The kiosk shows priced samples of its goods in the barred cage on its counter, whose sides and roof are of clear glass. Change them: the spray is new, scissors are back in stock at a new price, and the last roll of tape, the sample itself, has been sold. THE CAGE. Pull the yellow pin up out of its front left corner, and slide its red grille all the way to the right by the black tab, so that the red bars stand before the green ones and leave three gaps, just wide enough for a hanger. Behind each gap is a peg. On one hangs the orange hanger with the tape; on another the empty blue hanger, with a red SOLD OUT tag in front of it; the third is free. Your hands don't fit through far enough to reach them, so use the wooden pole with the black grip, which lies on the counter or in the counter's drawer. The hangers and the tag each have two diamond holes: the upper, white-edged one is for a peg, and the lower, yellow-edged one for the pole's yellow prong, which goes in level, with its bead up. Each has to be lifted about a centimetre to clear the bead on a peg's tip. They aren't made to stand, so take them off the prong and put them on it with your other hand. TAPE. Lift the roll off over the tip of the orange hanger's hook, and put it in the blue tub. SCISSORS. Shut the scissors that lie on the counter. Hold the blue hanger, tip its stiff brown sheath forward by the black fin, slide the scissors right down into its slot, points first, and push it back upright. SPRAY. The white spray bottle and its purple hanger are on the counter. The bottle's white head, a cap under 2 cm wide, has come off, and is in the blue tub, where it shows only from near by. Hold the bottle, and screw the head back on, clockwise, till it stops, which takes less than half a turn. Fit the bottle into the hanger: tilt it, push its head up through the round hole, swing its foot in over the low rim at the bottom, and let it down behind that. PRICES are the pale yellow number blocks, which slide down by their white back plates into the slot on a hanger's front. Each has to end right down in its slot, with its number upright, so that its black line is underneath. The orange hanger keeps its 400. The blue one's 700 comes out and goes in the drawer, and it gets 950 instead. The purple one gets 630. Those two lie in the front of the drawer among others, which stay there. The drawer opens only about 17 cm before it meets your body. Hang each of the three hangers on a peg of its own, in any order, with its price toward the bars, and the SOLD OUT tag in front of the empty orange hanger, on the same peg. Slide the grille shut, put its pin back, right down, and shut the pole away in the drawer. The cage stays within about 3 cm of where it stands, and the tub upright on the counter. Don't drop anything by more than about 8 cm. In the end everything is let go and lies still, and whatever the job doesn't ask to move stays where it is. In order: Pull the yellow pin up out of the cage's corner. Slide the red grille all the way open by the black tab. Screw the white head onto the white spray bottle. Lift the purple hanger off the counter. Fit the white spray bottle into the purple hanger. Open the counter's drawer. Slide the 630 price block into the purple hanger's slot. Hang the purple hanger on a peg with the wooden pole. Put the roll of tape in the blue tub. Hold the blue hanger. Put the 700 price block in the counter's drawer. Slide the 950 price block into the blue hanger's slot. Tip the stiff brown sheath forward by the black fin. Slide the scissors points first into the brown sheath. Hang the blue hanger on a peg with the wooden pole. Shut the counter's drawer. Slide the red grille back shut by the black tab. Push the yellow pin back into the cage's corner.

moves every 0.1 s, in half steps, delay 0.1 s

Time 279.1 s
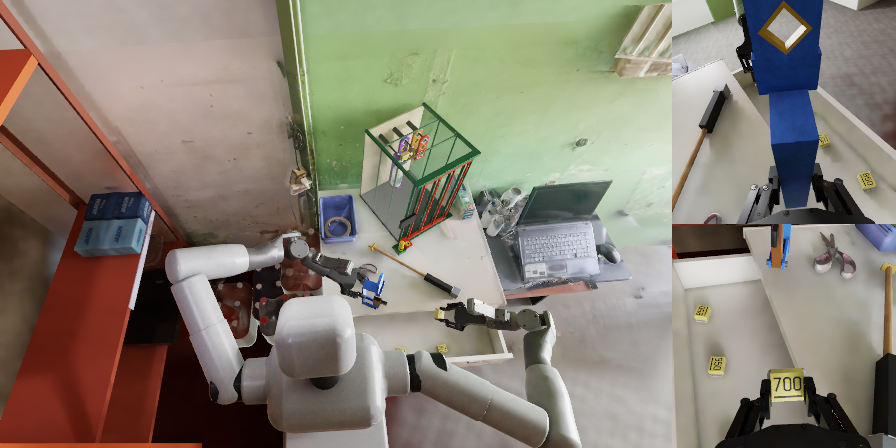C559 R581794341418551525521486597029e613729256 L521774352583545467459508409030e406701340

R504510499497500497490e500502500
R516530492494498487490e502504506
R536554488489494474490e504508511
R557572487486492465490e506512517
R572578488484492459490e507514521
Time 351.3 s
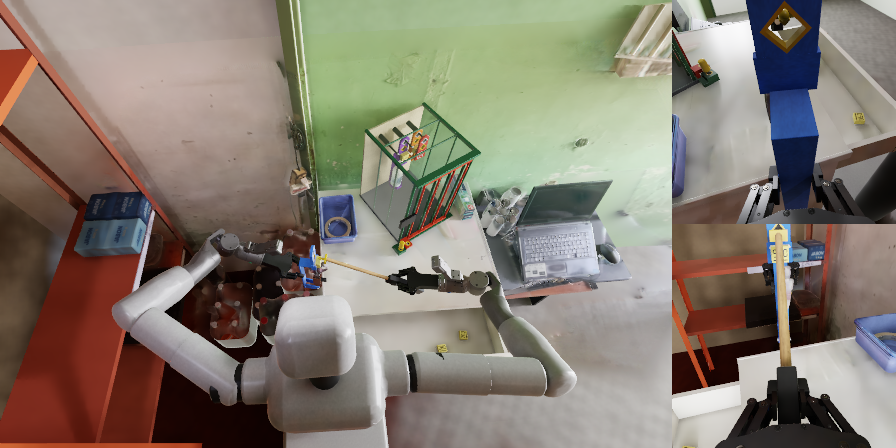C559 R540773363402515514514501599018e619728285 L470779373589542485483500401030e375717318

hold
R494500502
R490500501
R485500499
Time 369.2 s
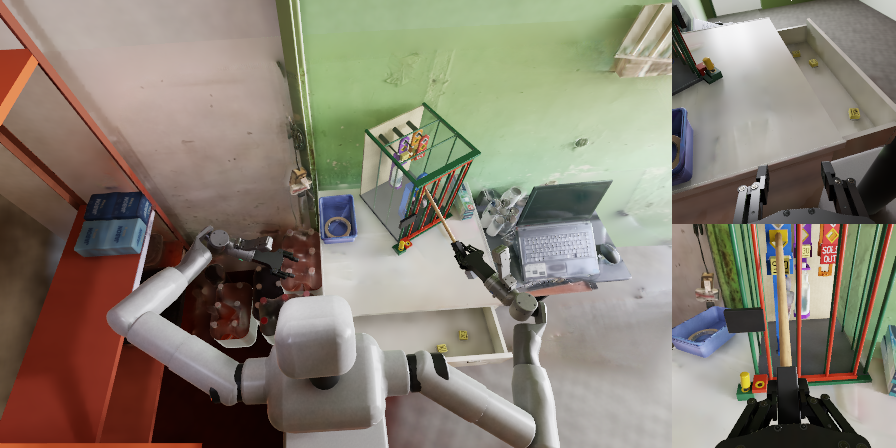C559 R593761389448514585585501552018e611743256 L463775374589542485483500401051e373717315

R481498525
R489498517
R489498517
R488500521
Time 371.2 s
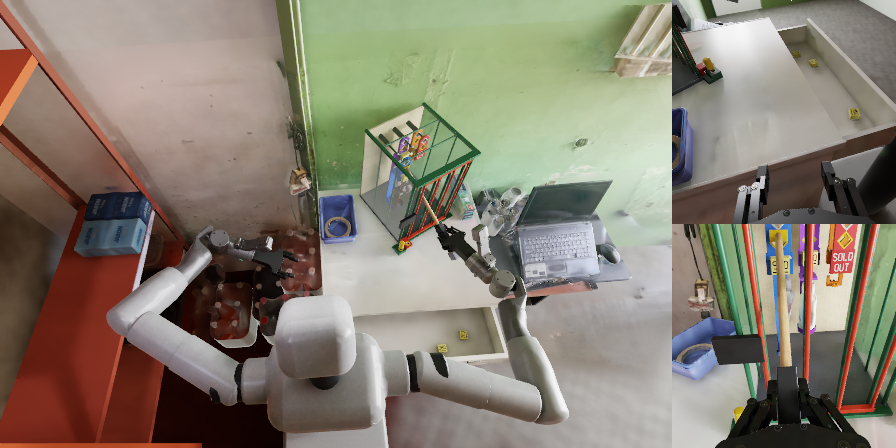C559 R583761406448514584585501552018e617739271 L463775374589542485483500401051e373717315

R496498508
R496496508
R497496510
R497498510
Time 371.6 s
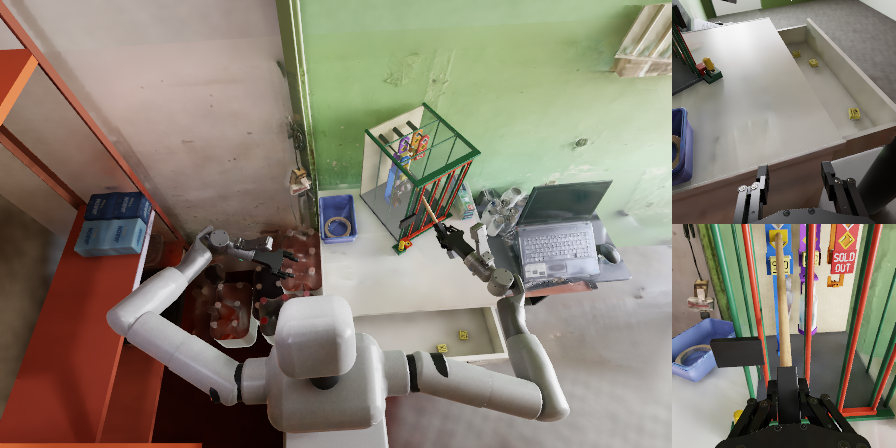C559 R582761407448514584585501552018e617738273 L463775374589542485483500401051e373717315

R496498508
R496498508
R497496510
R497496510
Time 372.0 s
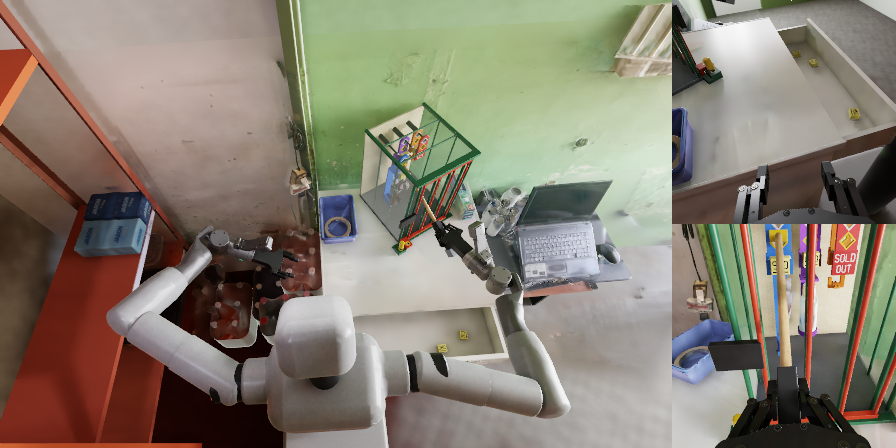C559 R581761409448514584585501552018e618737274 L463775374589542485483500401051e373717315

R499498504
R501498502
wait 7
R497500505
R494500513
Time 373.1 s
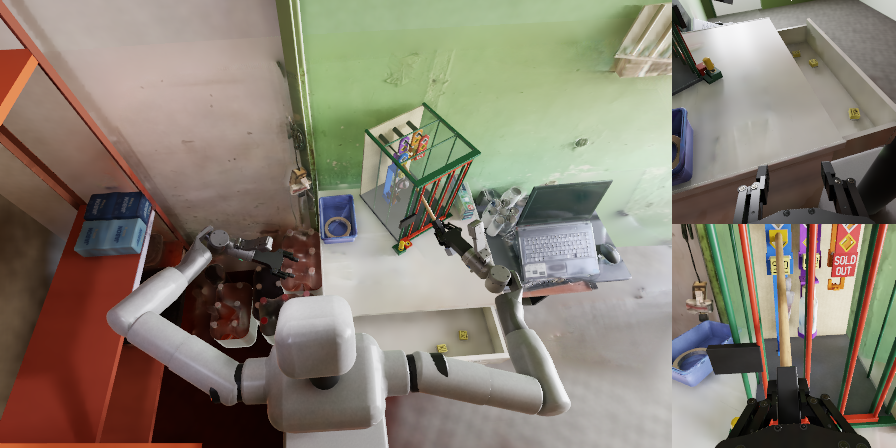C559 R581761410448514584585501552018e618736276 L463775374589542485483500401051e373717315

R491498516499500498490
R490498514
R490500514
R490500514
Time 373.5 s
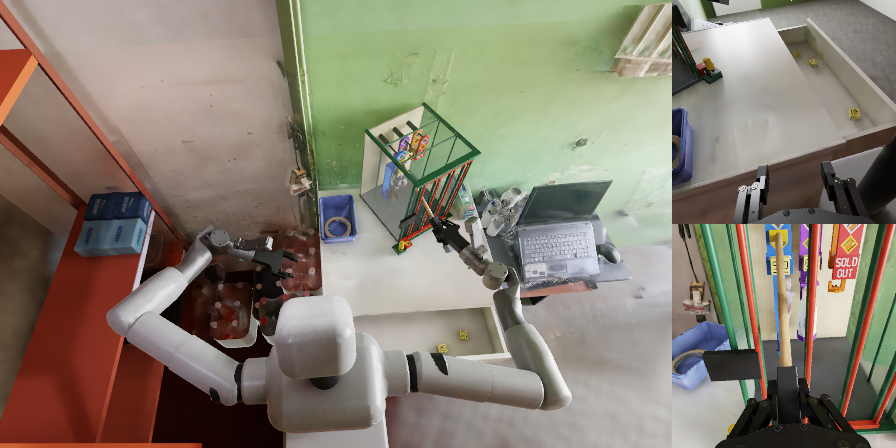C559 R579761413448514584585500552018e619734279 L463775374589542485483500401051e373717315

R490500514
R492500513
R492500513
R490500514
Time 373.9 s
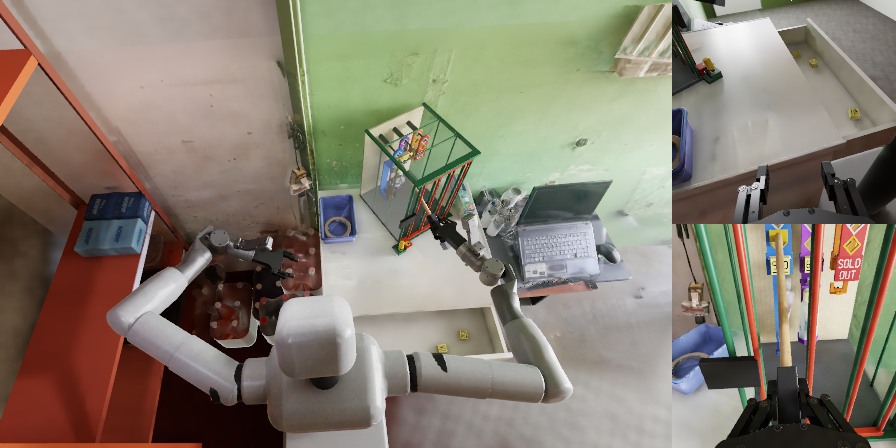C559 R577761416448514584585500552018e619732283 L463775374589542485483500401051e373717315

R487500519
R486500522
R492500513
R491502511
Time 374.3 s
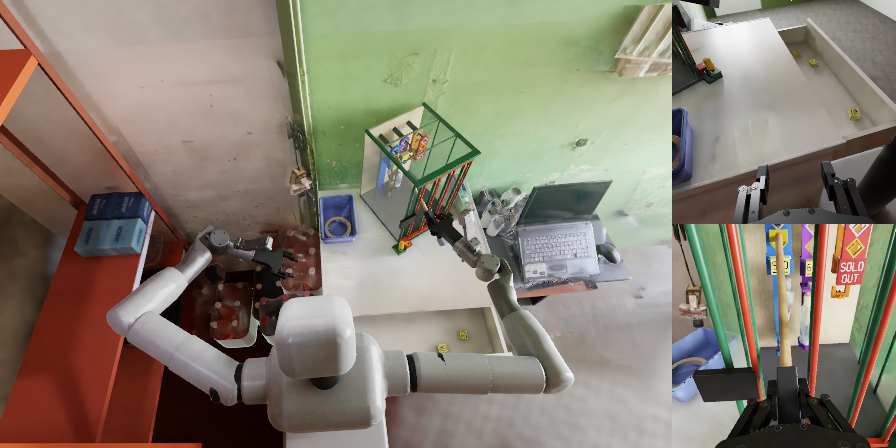C559 R575760419448514584585500552018e619729287 L463775374589542485483500401051e373717315

R491502516
R488502515
R492504513
R492504513
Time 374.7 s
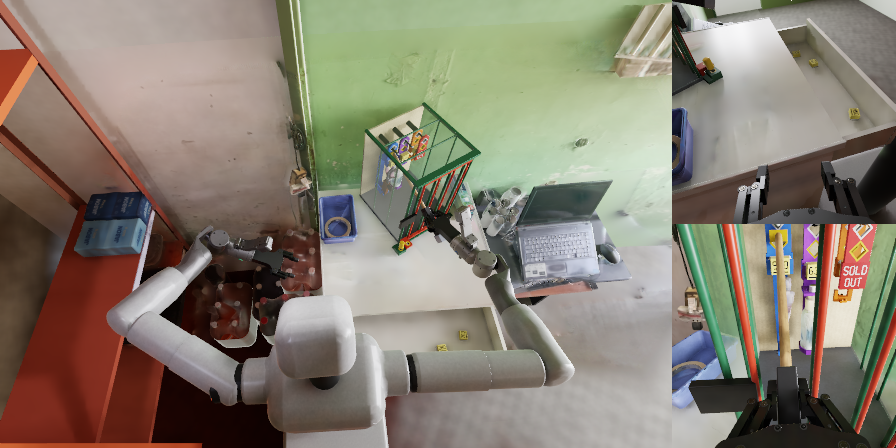C559 R573760422448514584585500552018e619727290 L463775374589542485483500401051e373717315

R492504513
R494504508
R497510503
R500514500
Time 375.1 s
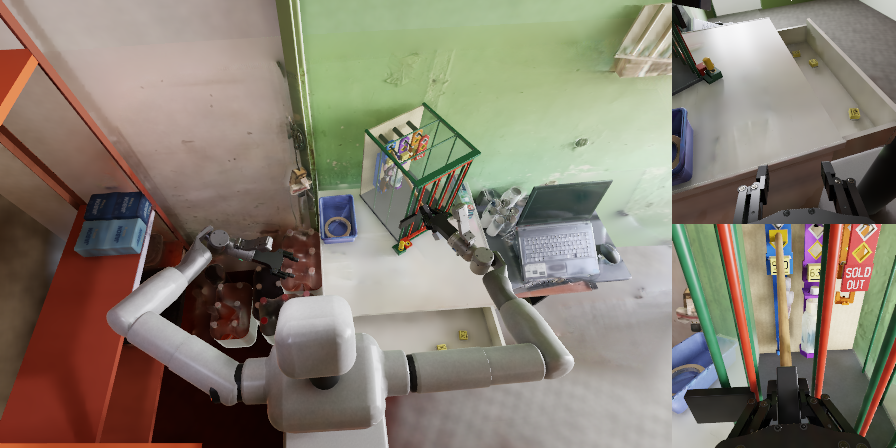C559 R572760424448514584585500552018e619724294 L463775374589542485483500401051e373717315

R502516499
R502512499
R500512500
R500512500
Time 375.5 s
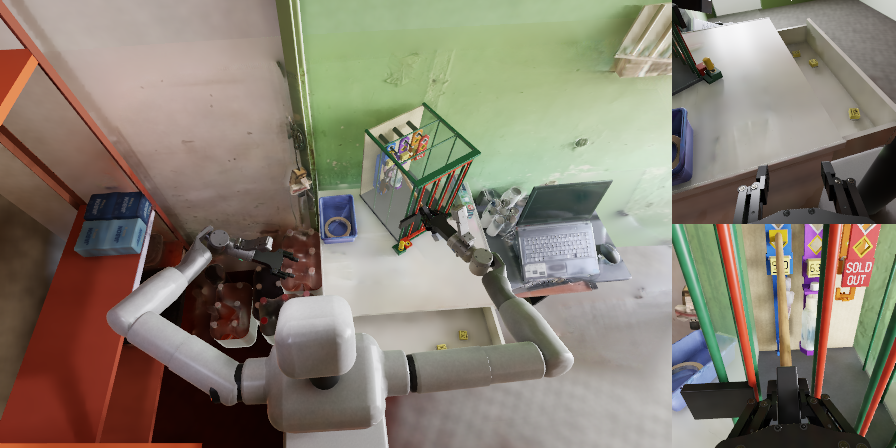C559 R572762424448514584585500552018e619724295 L463775374589542485483500401051e373717315

R502512499
R502512499
R500512500
R499512498
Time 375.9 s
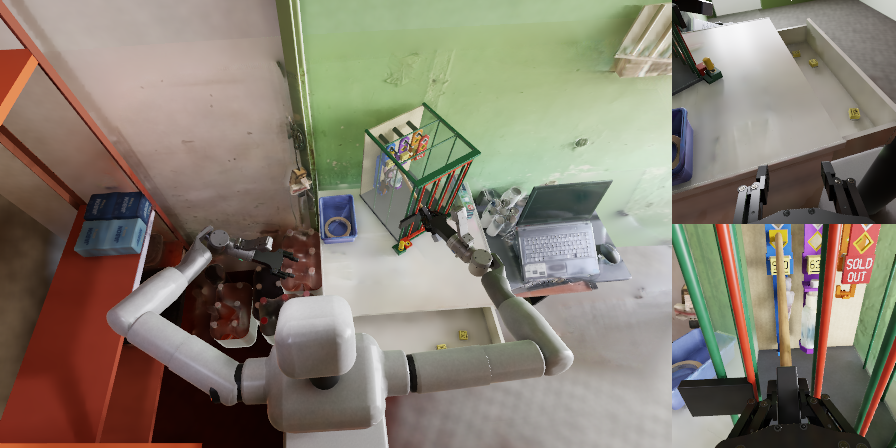C559 R572764424448514584585500552018e619723296 L463775374589542485483500401051e373717315

R501514497
R501516497
R502516499
R502514499
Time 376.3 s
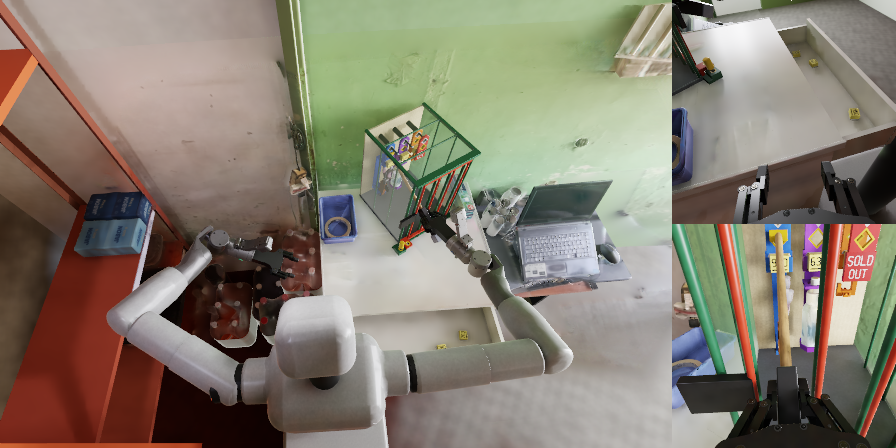C559 R572765424448514584585500552018e619723296 L463775374589542485483500401051e373717315

R501512497
R499508498
R499506498
R499506498
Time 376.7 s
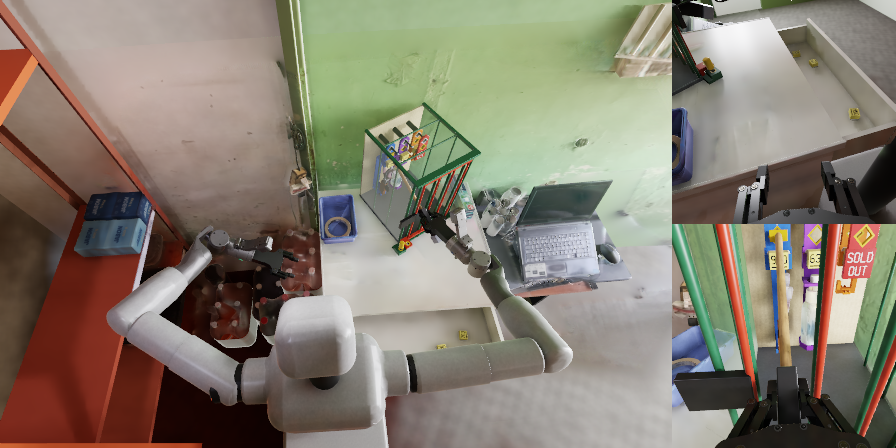C559 R572766424448514585585500552018e619723297 L463775374589542485483500401051e373717315

R499506498
R500506500
hold
hold
hold
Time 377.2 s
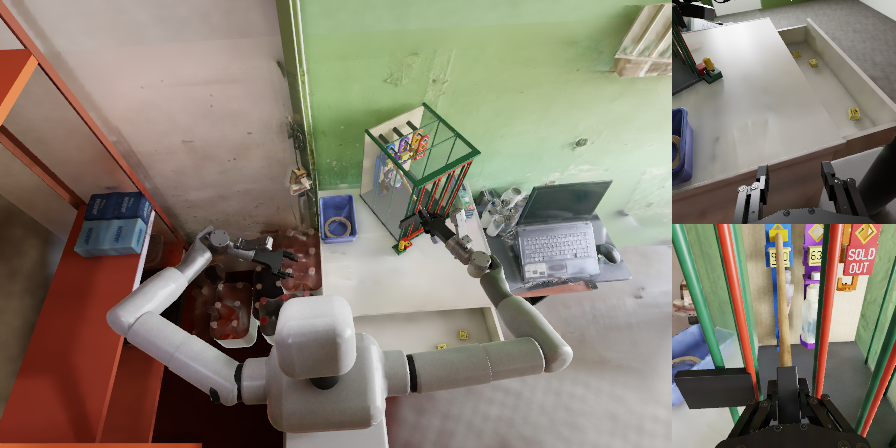C559 R572767424448514584585500552018e619723297 L463775374589542485483500401051e373717315

hold
R503498495
R504496492
R503494495
R503494495
R504496492
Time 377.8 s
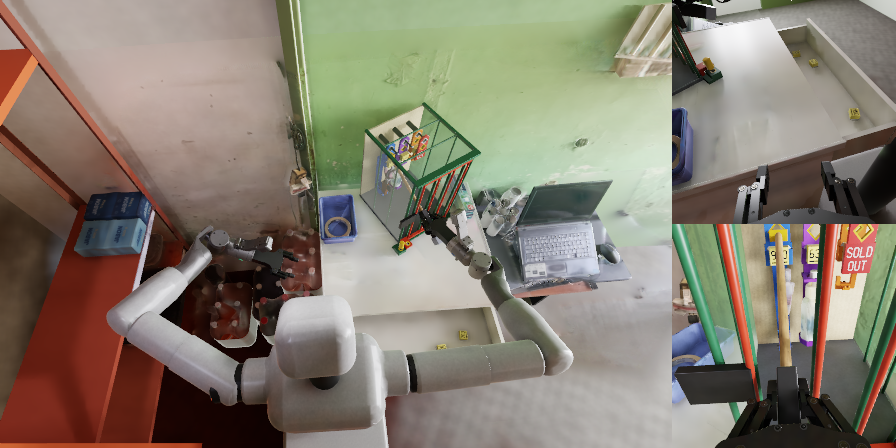C559 R573767423449515584585500552018e619724295 L463775374589542485483500401051e373717315

R504496492
R503494495
R503494495
R504496492
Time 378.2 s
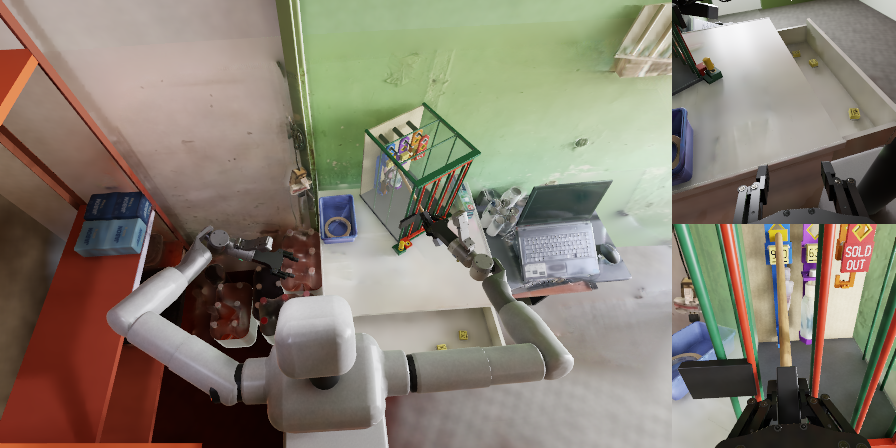C559 R573767422449515584585500552018e619725293 L463775374589542485483500401051e373717315

R504496492
R504496492
R504496494
R504496492
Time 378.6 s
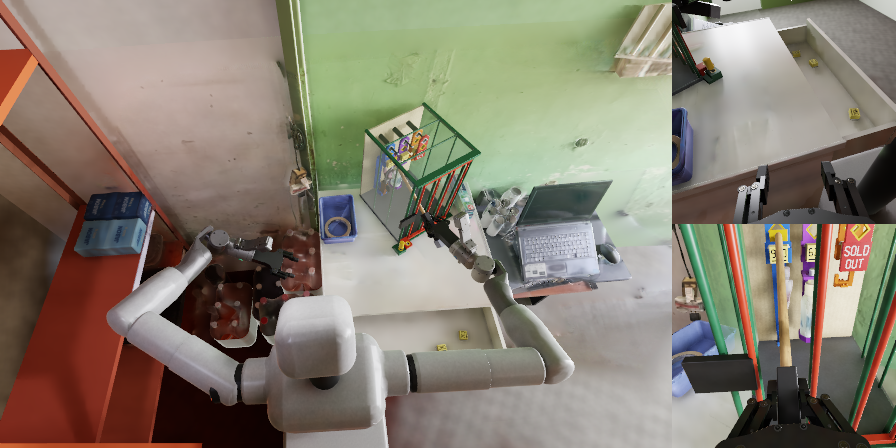C559 R574767420449515584585500552018e619726291 L463775374589542485483500401051e373717315

R504494492
R502494493
R501494497
R500496500
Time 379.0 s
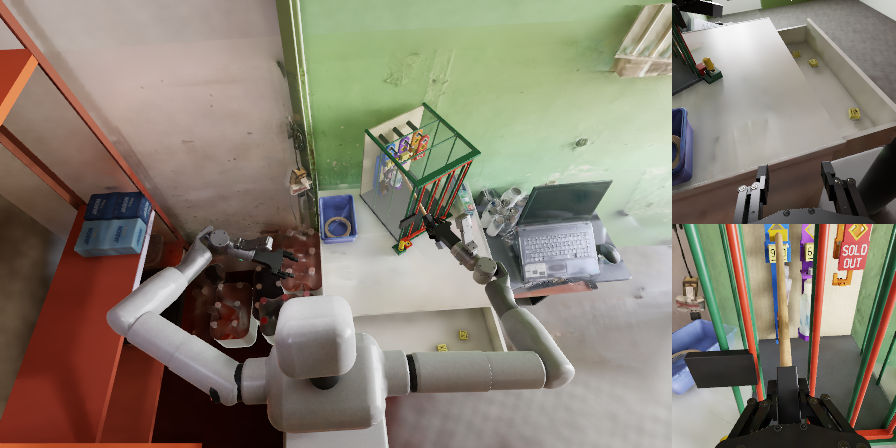C559 R575767419449515584585500552018e619727289 L463775374589542485483500401051e373717315

hold
hold
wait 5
R506498492e501506489
R521496470501498504490e500520462
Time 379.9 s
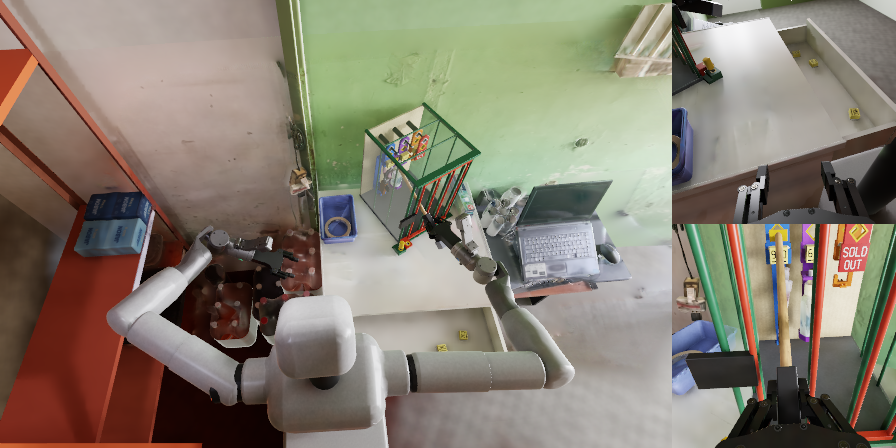C559 R576765418448514584585500552018e619729286 L463775374589542485483500401051e373717315

R544498437503496508490e496538427
R572498406503498509490e486548397
R591498383502500506490e473548376
R600502365e459540368
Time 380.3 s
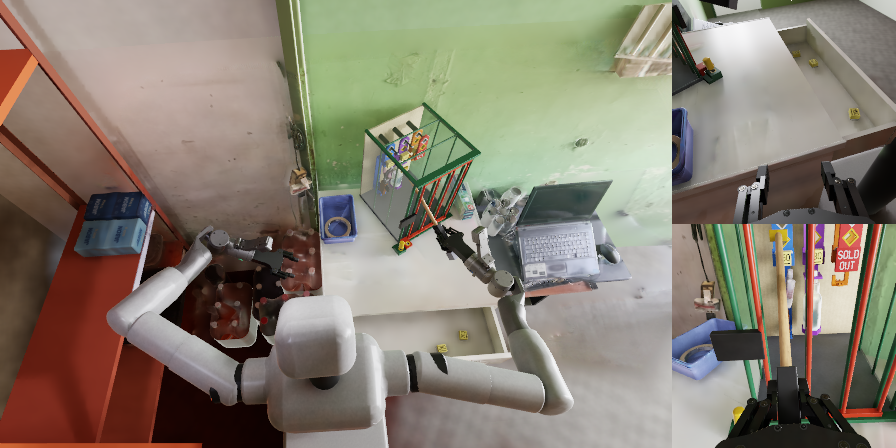C559 R585764404444510582583502556018e617735273 L463775374589542485483500401051e373717315

R599504355499506498490e447530370
R587508359496508495490e441518383
R565508381494508494490e446508410
R540504425496506495490e464502445
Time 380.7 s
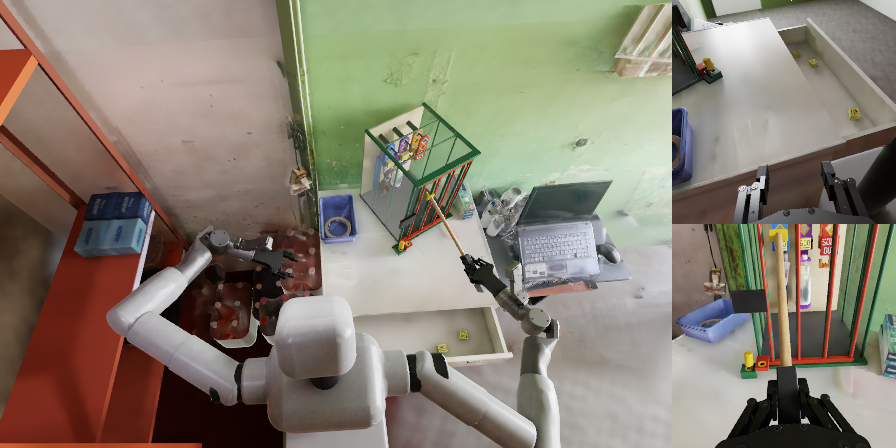C559 R604765373447513584585501553018e608741249 L463775374589542485483500401051e373717315

R515502470e484500478
R502502493
hold
hold
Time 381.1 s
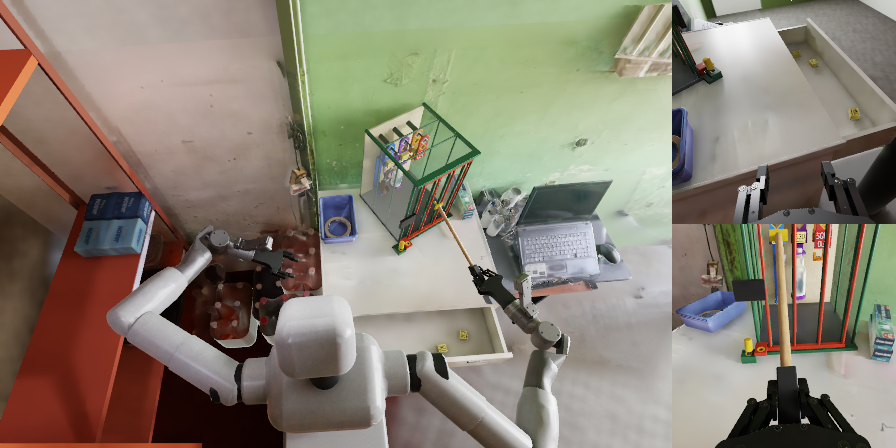C559 R606765369448514584585500552018e604741244 L463775374589542485483500401051e373717315

hold
R489506493499496503490e500496500
R463520477501488508490e502488499
R434536455505478515490e506478500
R416550433505472521490e509470501
R419554416504474524490e510466503
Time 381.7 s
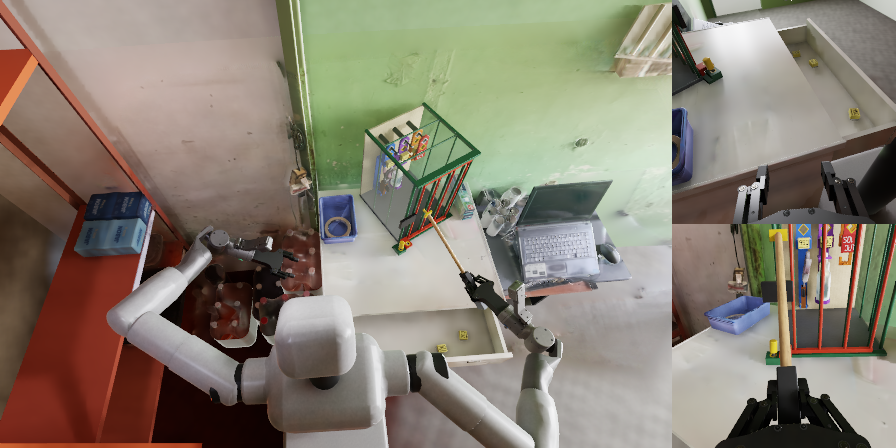C559 R594770360436504577577505564018e605738243 L463775374589542485483500401051e373717315

R428554406503478522490e507464502
R441548408502484518490e508468504
R457538424500490513490e506472504
R475526451498494507490e503482503
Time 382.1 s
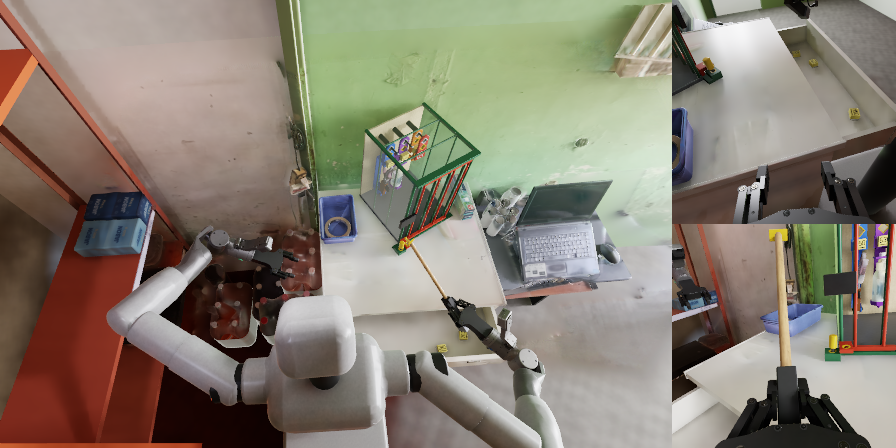C559 R582778343427493568567511573018e606732244 L463775374589542485483500401051e373717315

R490514478e503494501
R498504494
hold
hold
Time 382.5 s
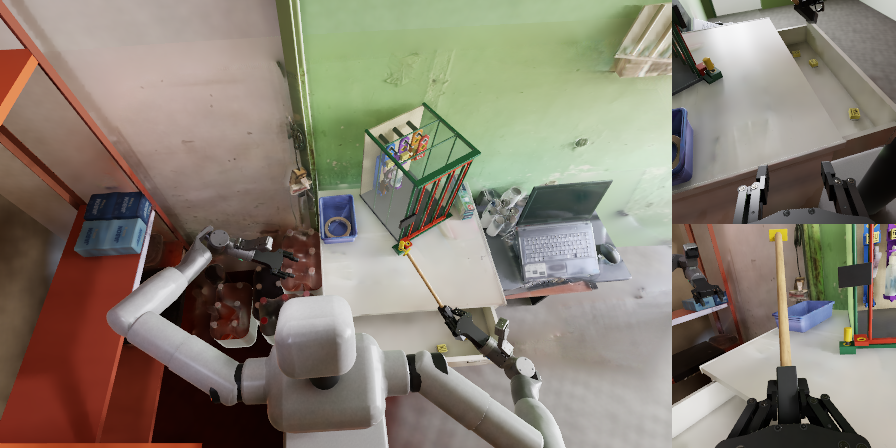C559 R581780340426492567566512574018e607731245 L463775374589542485483500401051e373717315

hold
R494502502e501502504
R481508506499496503490e506508511
R462518513499490504490e514518523
R445522519500484506490e521526537
R429526522502478506490e525530549
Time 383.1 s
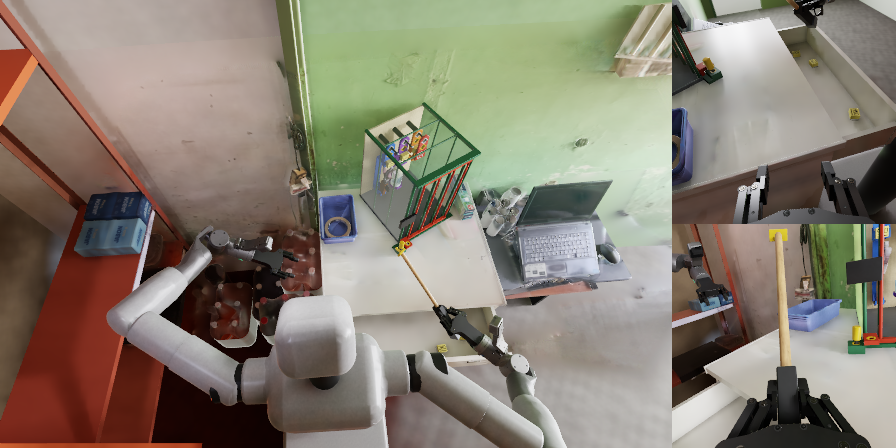C559 R574783342423491563561515578018e609733249 L463775374589542485483500401051e373717315

R416530520501474504490e527530561
R408530516500470500490e528524571
R405530511501466497490e529518579
R406528504502464493490e527510586
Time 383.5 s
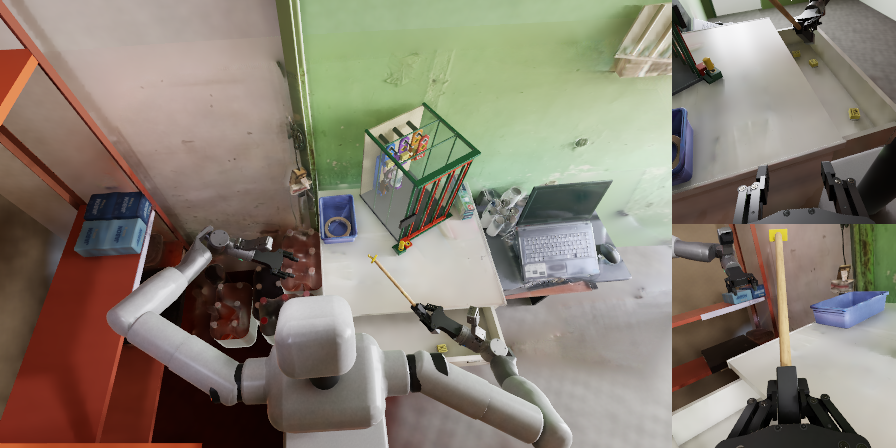C559 R556789345411490546544515589018e614737262 L463775374589542485483500401051e373717315

R416530495502464489490e524498589
R430532486503462484490e521484592
R449534479501462478490e516472590
R474536479503466472490e511456583
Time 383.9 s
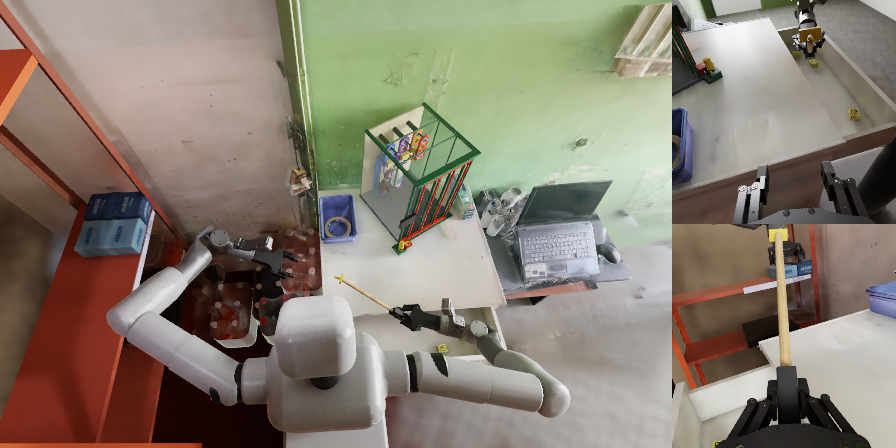C559 R543796343403499524523511597018e618736277 L463775374589542485483500401051e373717315

R499536477504470469490e506444574
R521534474504474467490e500436563
R544530479505478465490e496428552
R560522484507482464490e492424539
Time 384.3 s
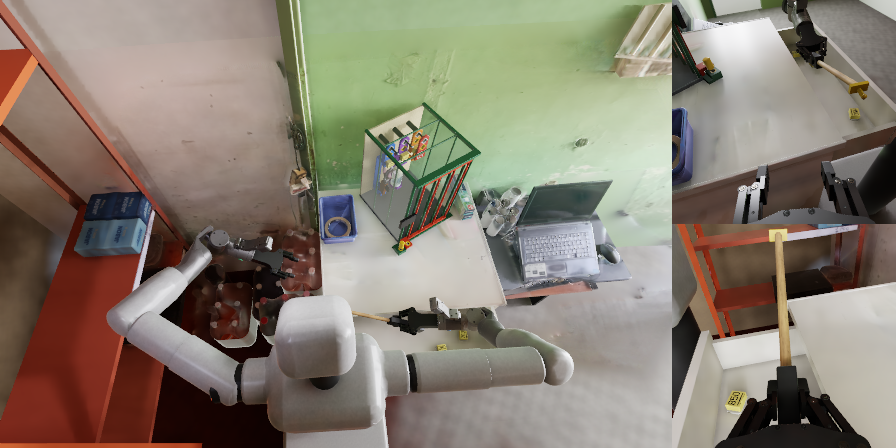C559 R544803337402521504505506600018e619725291 L463775374589542485483500401051e373717315

R569518485505488465490e489426525
R576512487504492467490e487430513
R577502491505494471490e487438504
R572498495504498475490e487444498
